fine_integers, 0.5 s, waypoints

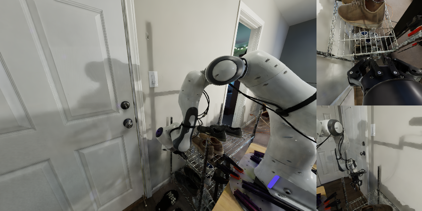R 413 127 -61, -13 -58 -81, -98 20 2, 35. Camera 55 600 525, 79 -54 -27, -57 -82 -4
41314,12735,-6110,16483,-19998,5173,3458

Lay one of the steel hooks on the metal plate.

42309,13630,-15232,16038,-17742,7458,3488
